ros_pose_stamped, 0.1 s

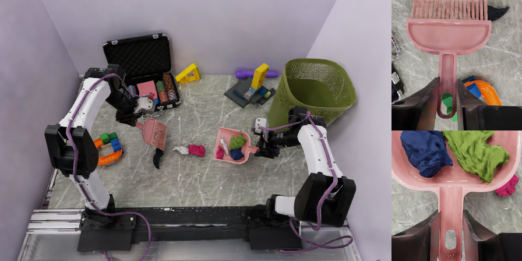R 216 -246 153, 16 70 -69, 98 -22 0, 26. L 331 217 178, -2 -47 -88, -100 8 -2, 21. Camera -180 9 947, 52 -3 -85, -2 -100 3
right_pose: {position: {x: 0.2162, y: -0.2460, z: 0.1532}, orientation: {x: -0.719, y: -0.574, z: -0.305, w: 0.246}}
right_gripper: {position: 0.0263}
left_pose: {position: {x: 0.3311, y: 0.2168, z: 0.1779}, orientation: {x: 0.657, y: -0.714, z: 0.173, w: 0.171}}
left_gripper: {position: 0.0212}

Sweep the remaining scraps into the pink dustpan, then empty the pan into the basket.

right_pose: {position: {x: 0.2364, y: -0.2552, z: 0.1971}, orientation: {x: -0.753, y: -0.510, z: -0.341, w: 0.237}}
right_gripper: {position: 0.0000}
left_pose: {position: {x: 0.3204, y: 0.2120, z: 0.1796}, orientation: {x: 0.652, y: -0.715, z: 0.166, w: 0.190}}
left_gripper: {position: 0.0000}
